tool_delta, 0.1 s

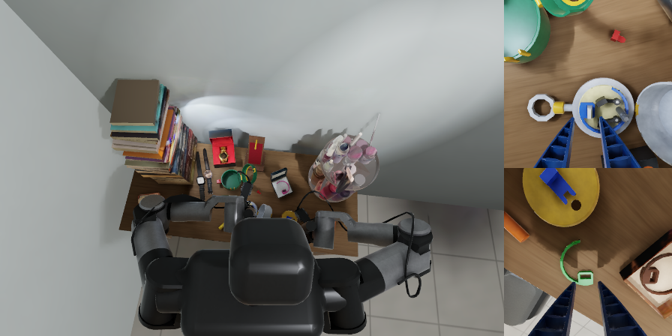R 257 1199 93, -1 100 1, 84 0 54, 26. L -27 1180 208, 8 96 25, 96 -1 -28, 28. Camera 1239, 1 95 32, 100 -1 0

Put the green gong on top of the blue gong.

R501497500499499499499 L500500500500500500499
